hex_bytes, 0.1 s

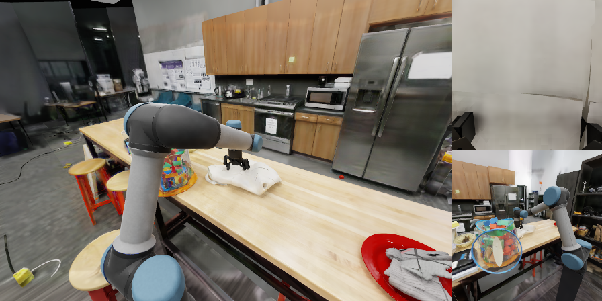R 25 562 885, 0 100 0, 88 0 -48, 85. Camera 588, -3 43 90, 100 6 0

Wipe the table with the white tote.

7E1847802800800800011
